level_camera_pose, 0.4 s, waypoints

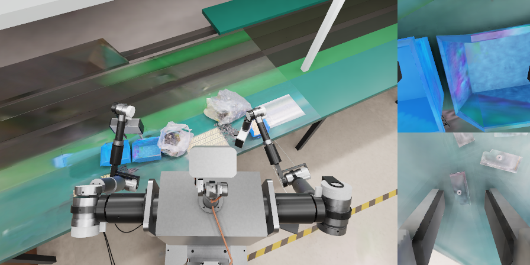R 236 1279 670, -1 100 0, 45 0 89, 25. L -382 1159 648, 1 100 4, 100 -1 -2, 82. Camera 1291, -1 86 50, 100 1 0
R559820418499600500545500589025 L404790412501600504600499498082

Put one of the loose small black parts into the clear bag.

R559820418499600501546500589000
